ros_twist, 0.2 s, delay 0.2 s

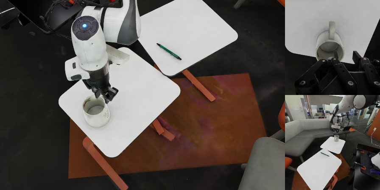R 588 -365 162, 6 -5 -100, 98 17 5, 39. Camera 1002 -605 1076, -31 33 -89, 74 67 0

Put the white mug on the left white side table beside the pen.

twist: {linear: {x: 0.003, y: -0.028, z: -0.005}, angular: {x: 0.01, y: 0.00, z: -0.08}}
gripper: {position: 0.038}
